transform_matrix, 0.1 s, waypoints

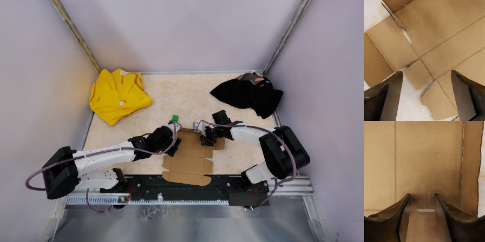R 225 -108 21, 6 69 -72, 99 -11 -2, 33. L 188 58 72, 51 -45 -74, -62 -78 4, 65. Camera -111 -19 855, 49 3 -87, 0 -100 -3
right matrix: 0.095 0.994 0.060 0.225 0.711 -0.110 0.695 -0.108 0.697 -0.023 -0.717 0.021; gripper: 0.033
left matrix: 0.593 -0.623 0.509 0.188 -0.438 -0.781 -0.445 0.058 0.675 0.041 -0.737 0.072; gripper: 0.065

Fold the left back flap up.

right matrix: 0.156 0.987 0.040 0.212 0.760 -0.145 0.634 -0.124 0.631 -0.068 -0.773 0.001; gripper: 0.032
left matrix: 0.716 -0.264 0.646 0.191 -0.169 -0.964 -0.206 0.060 0.677 0.038 -0.735 0.073; gripper: 0.066
